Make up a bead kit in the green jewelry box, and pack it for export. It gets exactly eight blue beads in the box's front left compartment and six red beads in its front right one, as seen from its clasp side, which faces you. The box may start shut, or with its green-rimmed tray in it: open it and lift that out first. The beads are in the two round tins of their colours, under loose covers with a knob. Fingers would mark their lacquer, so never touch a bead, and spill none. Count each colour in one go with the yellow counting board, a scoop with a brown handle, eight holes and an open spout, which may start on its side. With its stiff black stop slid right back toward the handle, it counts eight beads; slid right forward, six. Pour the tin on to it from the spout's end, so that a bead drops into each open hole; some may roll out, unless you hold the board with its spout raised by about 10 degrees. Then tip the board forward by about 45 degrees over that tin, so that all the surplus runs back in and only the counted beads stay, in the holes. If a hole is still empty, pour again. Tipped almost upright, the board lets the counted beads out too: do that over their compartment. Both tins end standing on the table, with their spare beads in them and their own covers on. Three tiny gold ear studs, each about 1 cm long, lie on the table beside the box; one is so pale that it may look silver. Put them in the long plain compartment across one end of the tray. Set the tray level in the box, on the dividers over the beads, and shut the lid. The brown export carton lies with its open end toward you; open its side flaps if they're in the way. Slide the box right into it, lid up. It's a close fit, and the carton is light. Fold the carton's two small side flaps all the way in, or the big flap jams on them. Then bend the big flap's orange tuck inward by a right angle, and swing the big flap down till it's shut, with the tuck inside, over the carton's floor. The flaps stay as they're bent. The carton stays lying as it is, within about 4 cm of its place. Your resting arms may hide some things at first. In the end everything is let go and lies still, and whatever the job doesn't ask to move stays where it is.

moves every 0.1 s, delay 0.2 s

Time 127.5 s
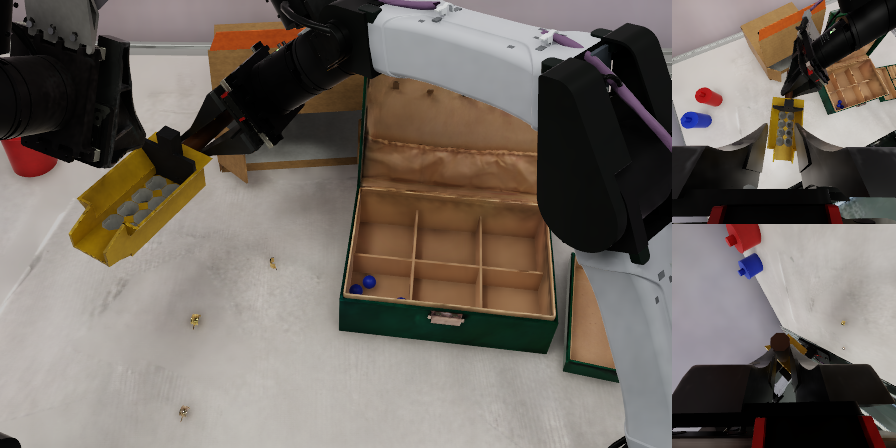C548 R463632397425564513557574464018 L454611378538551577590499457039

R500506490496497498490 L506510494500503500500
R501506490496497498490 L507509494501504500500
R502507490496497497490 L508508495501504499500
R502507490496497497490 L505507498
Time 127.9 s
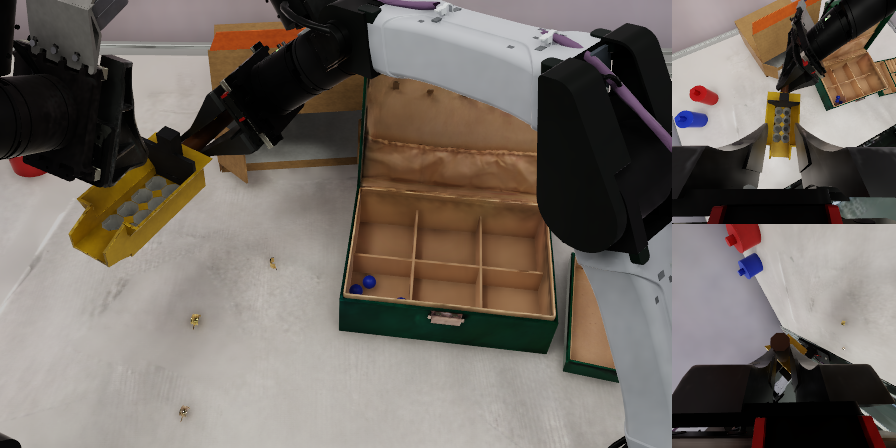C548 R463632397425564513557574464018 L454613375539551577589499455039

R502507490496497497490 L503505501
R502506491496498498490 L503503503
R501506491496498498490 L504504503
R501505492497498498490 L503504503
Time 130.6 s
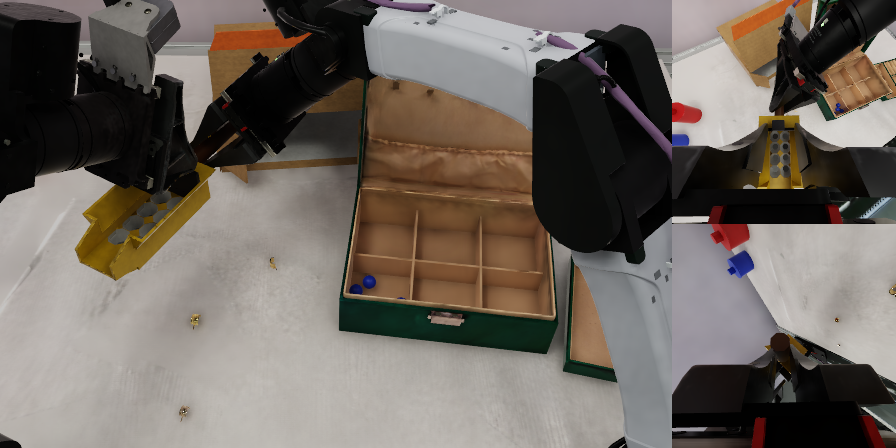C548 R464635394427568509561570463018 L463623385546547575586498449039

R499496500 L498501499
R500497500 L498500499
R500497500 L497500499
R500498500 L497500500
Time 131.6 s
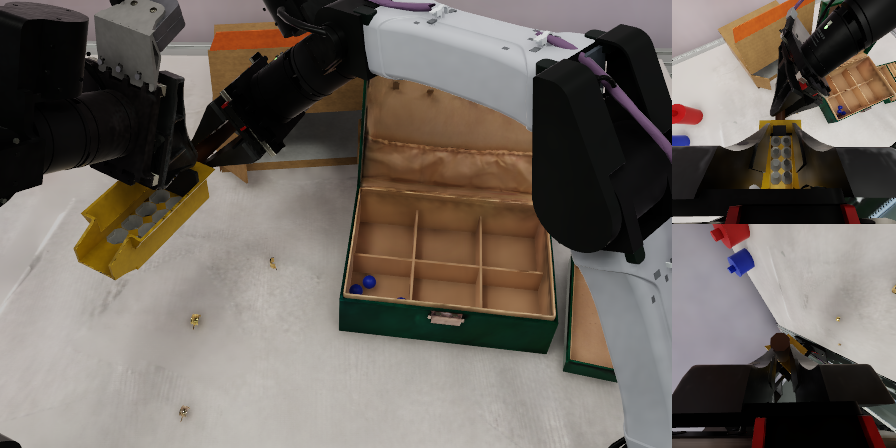C548 R464635394427567508560571463018 L463624387544547577587499451018

R500498500 L501499498499501499491
L501499499499501500491
L499504493497501501490
L497508488495502501490
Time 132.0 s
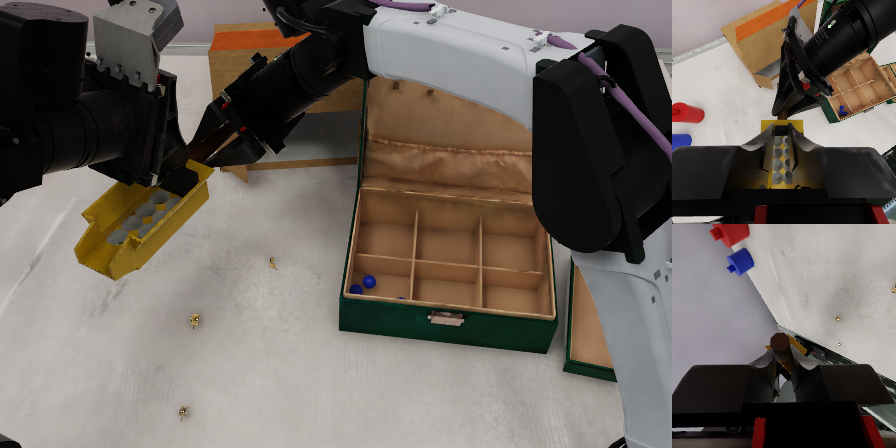C548 R464635394427567508560571463018 L463624387544547577587499451018

R500498501 L494509484495502502490
R501498502 L493510480495502502490
R503499504 L493511478495503501490
R504499505 L493511478496503501490
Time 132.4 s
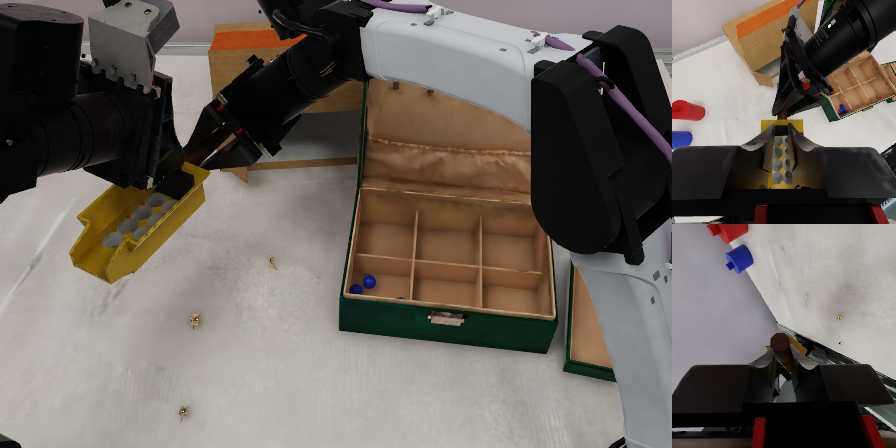C548 R463634392426567507561570463018 L461624385543548576588499452018

R504500506 L493512479496504501490
R504500506 L495512479496504501490
R504500505 L495511481496504501490
R504500506 L495511481496504501490
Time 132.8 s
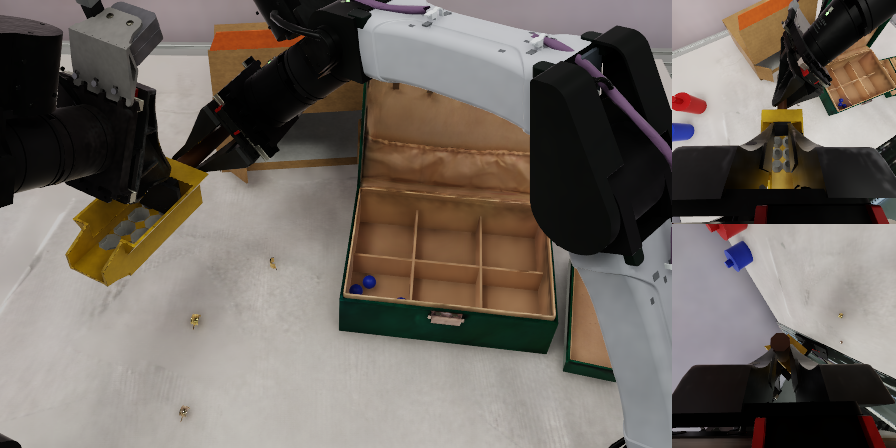C548 R462634392426567506560571463018 L459623380543548577588499452018

R505502508502502499490 L495510484497503501490
R505504509502503499490 L496510487497502501490
R506506511502503498490 L498510491497502501490
R506508512501504498490 L499509495497501501490
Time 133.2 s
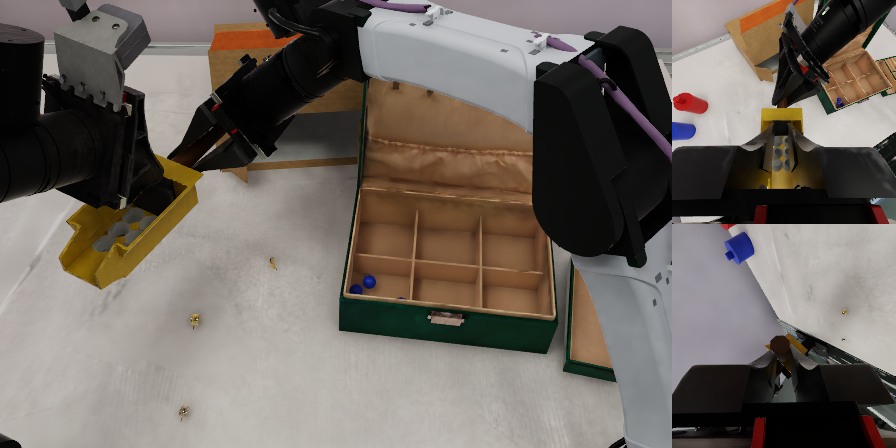C548 R462632390424565504560572464018 L458622378544546577587499451018

R506509512501504498490 L499510495497501501490
R506509512501504498490 L499510495497501501490
R506509511501504498490 L501504501499501500490
R506508511501504497490 L504499507501500498490
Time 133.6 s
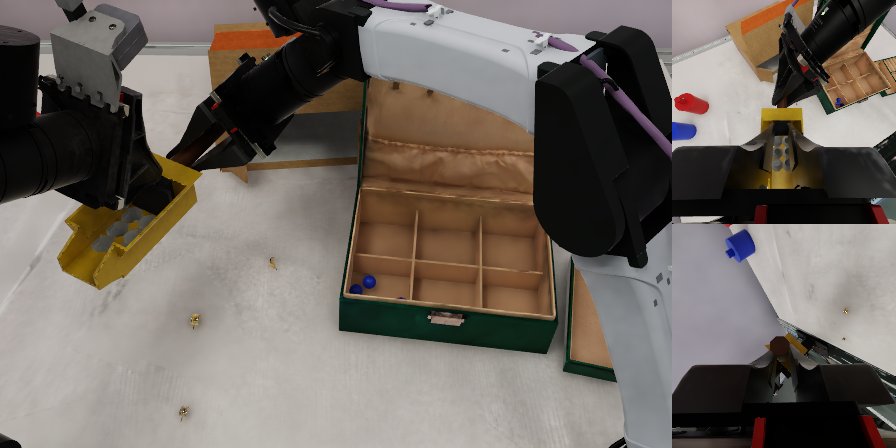C548 R462632390424565504560572465018 L458621378544545578587499451018

R506507511501504497490 L507498513
R505507509501503497490 L510497517
R503507506500503497490 L509499514
R499506501 L507501510499500499490
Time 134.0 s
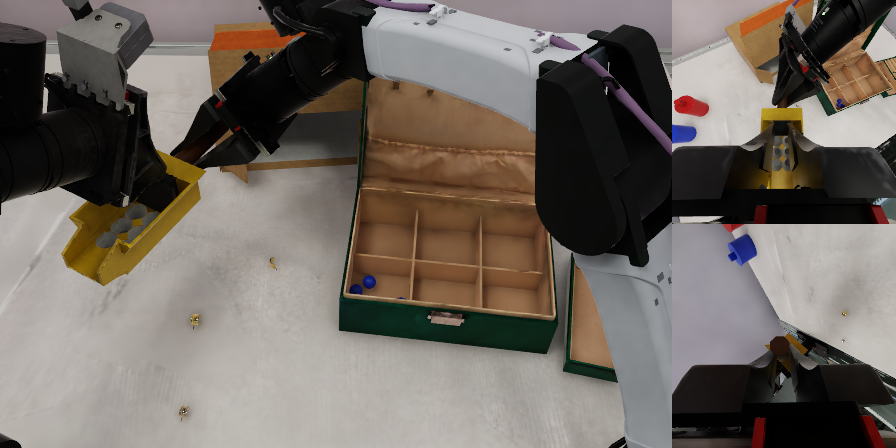C548 R463632392424565506559573465018 L459622380544545578587500450018

R496505496 L502503502497499500490
R495504494 L499506497496499501490
R494504493 L499505496496499501490
R495503493 L498504496496499501490
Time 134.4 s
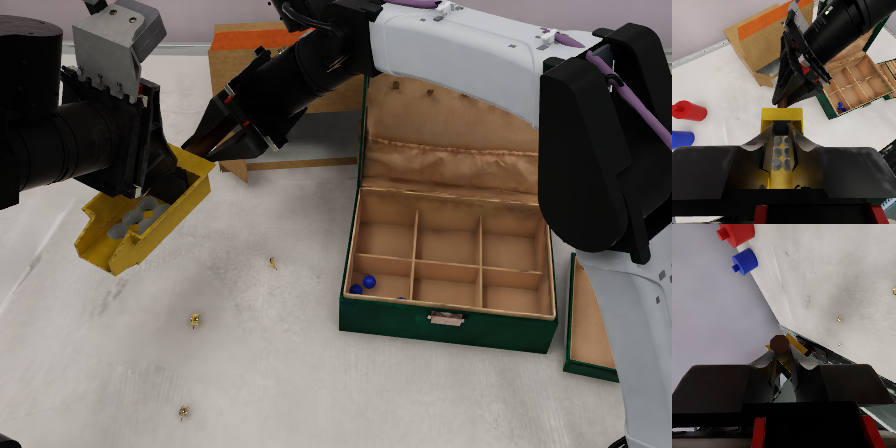C548 R465633395425566510559572464018 L460623383545545577587500450018

R495503493 L498504496496499500490
R495503493 L499504496496499500490
R496502494 L499504496497500500490
R496501494 L499503497497500500490
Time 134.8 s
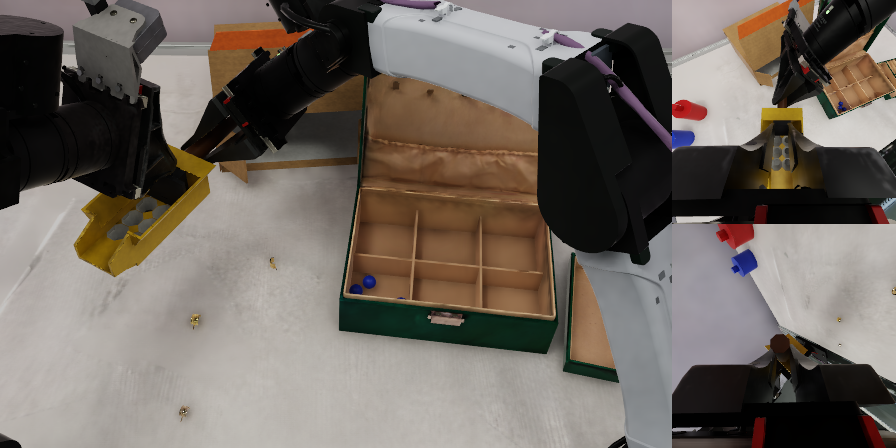C548 R464633395426567510560572464018 L460623383545545577587500450018

R497500495 L500502497497500500526
R497499496 L500501498498500500526
R498498496 L501500499499500499523
R497493493499496504490 L501497502
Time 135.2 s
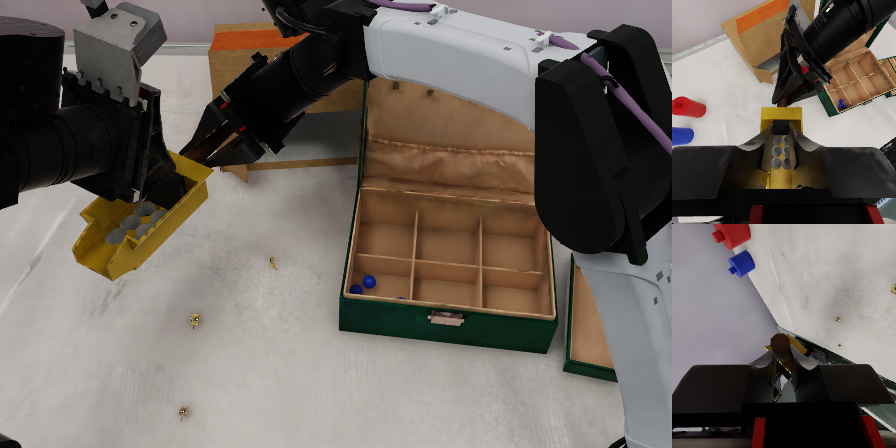C548 R464635395428568511561570463018 L460624381544548576587499450031

R497490492499496504490 L502494504503500499500
R497490492499496504490 L502494505503500499500
R497490493499496504490 L502494505503500499500
R497491493499496504490 L499495496501501500500
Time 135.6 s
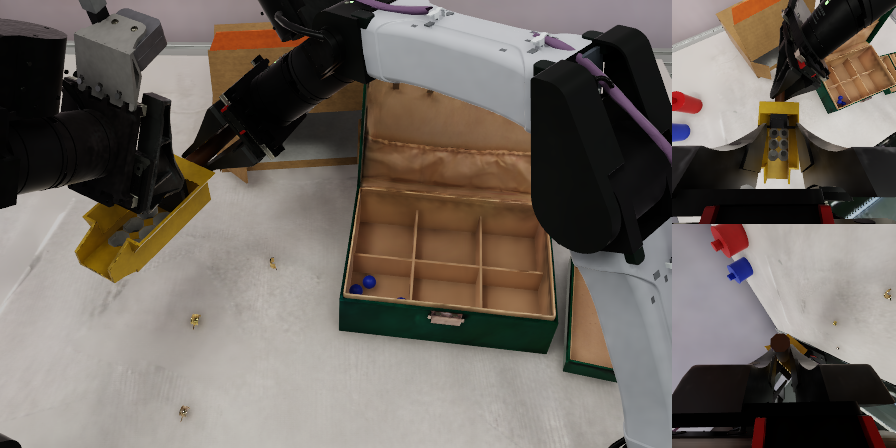C548 R464636395429569512561569462018 L459625380544550575587498451043

R498491494499497504490 L495497487498503501500
R498493496500497503490 L490494478497503502500
R500495498 L487491472496503503500
R501497501 L487494474496503503500
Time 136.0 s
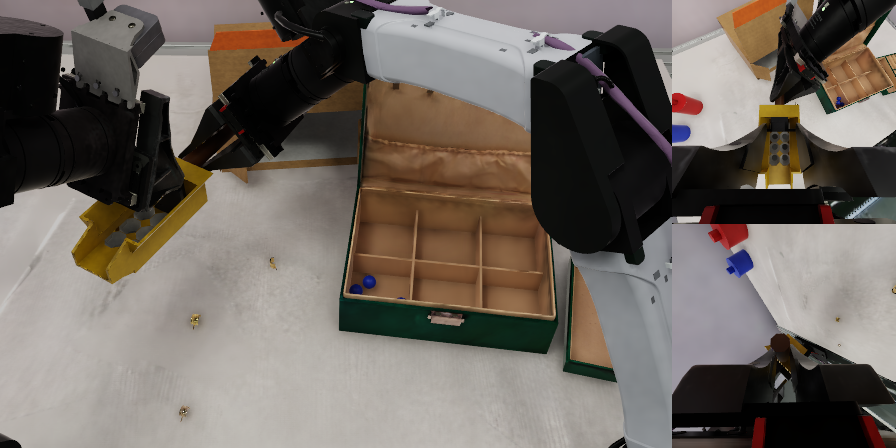C548 R464635394426567508560570463018 L460623379545549575586497450043

R502498502 L485492476498502503500
R502499501 L484491476498501503500
R502499501 L486489485501499502500
R502499501 L489486494503497501500
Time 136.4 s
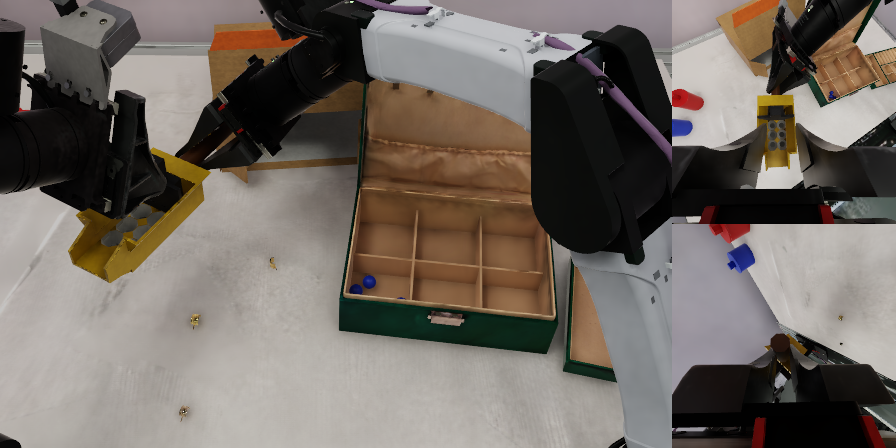C548 R463635393425566507560571463018 L456619372547550573585496448043

R502499501 L493493500503498502500
R502499501 L494499502501498502500
R502499501 L495503502499498503500
R502499501 L495503502499498503500
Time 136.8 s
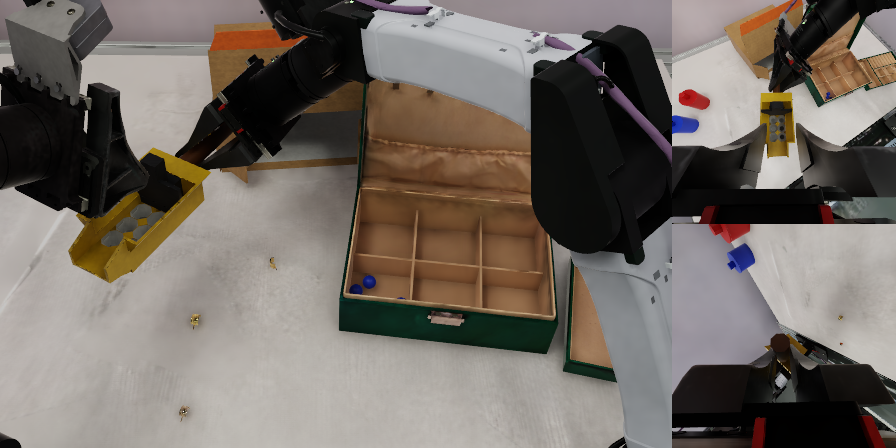C548 R463635393425566507560571463018 L455613369547545576586497448043

R502499501 L494503502499498503500
L495503502500498503500
L495503501
R501502500 L496502501
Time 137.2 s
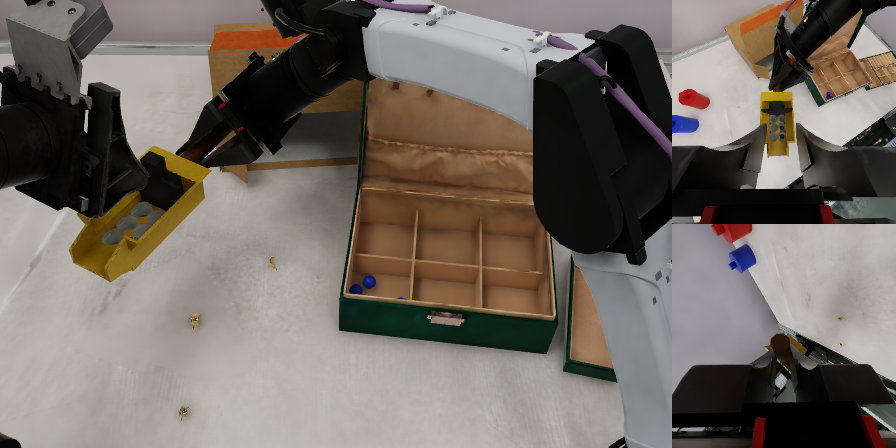C548 R463634393425566508559572464018 L455614369547546575586497449043

R501503500 L497502501
R501502500 L499502500
R501502499
R501502499
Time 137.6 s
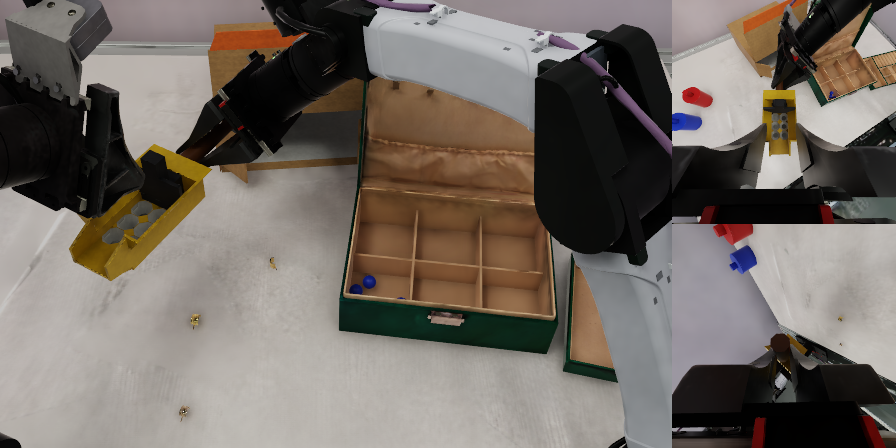C548 R463634394425566509560572464018 L454614370545547576587498450043

R501502499
R501502499
R500502499 L499502493497502500500
R500502500 L497502486495503501500
L496495482497505501500
L497484480500506500500
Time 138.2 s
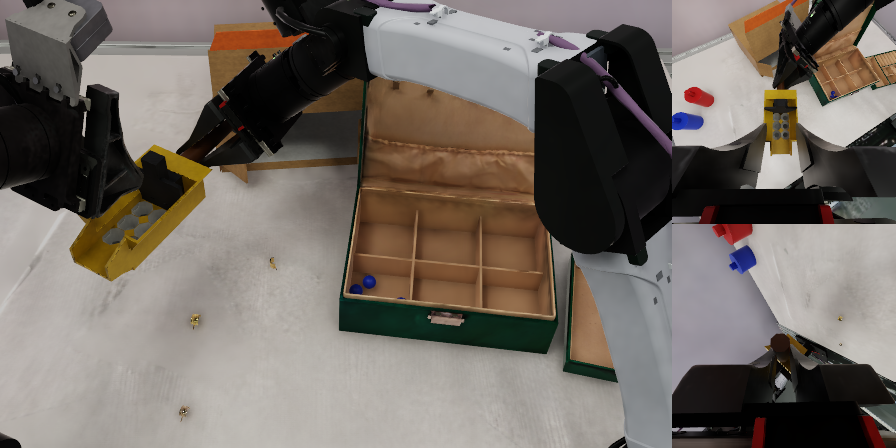C548 R463634394426566509560572464018 L453615370544548576587499450043

L495480499506504498500
L492483519510501497500
L492491527509499497500
R503499493497501499490 L490499533508498497500
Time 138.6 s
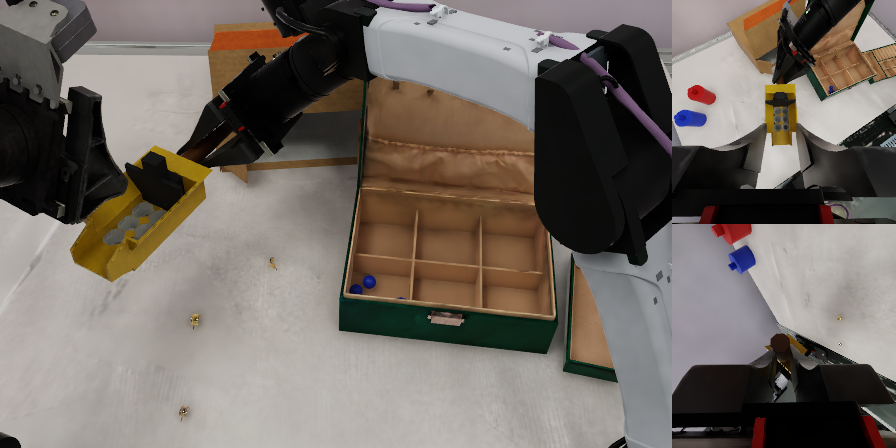C548 R463634393426566508560571464018 L451611367545547576586500449043

R506496486494501498490 L489509534506497498500
R509493479492501498490 L483516538505495499500
R509492478492501498490 L487513531504496499500
R510483472493501500490 L487511532505496499500
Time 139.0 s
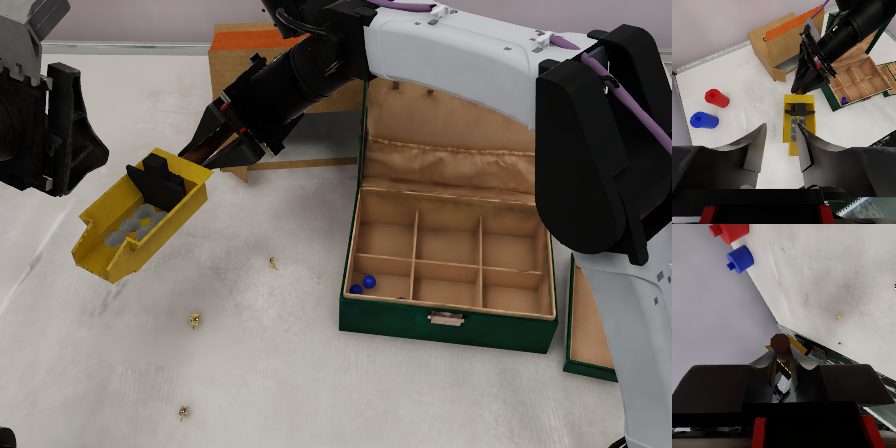C548 R464634393427567508561570463018 L445612375539543582590502456043

R512476467493500501490 L485510533506495498500
R514472461492499501490 L480513536506494498500
R510475466493499501490 L484512530505495498500
R511475464493498502490 L485511531505495499500
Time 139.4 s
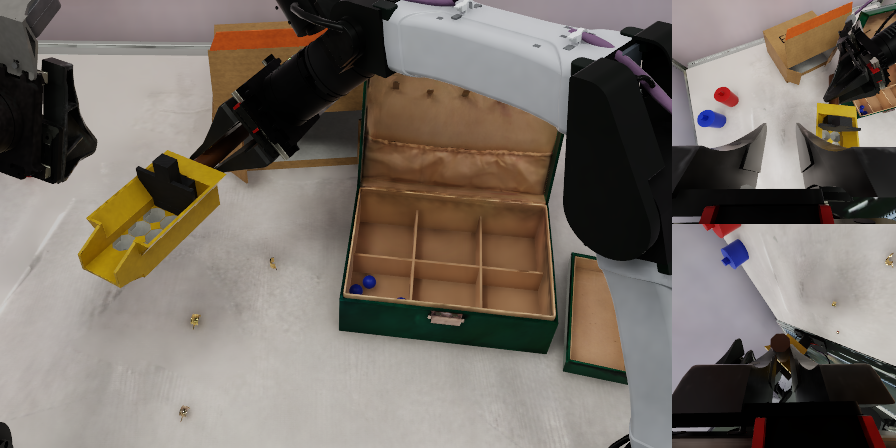C548 R470629386428569506561568459018 L437618386530542585594503465043

R513479461492497502490 L484510532506495499500
R518482457491497502490 L479512536506493499500
R514484463492497502490 L481510530506494499500
R515483466495495505490 L482511530506493499500
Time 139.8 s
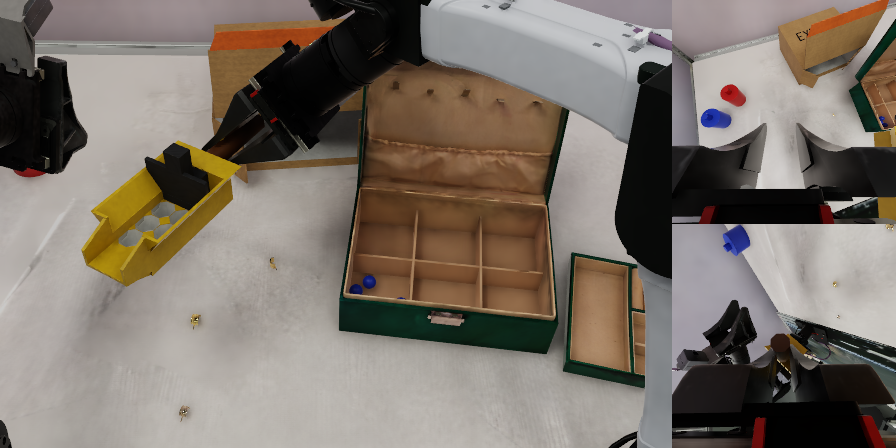C548 R474621380427568506560568458018 L432623393525543587596503471043

R516485469498493507490 L480510531506492499500
R520489468500491507490 L475512536506490499500
R515491475501492507490 L478511530505491498500
R516497484502493508490 L478511530505491498500
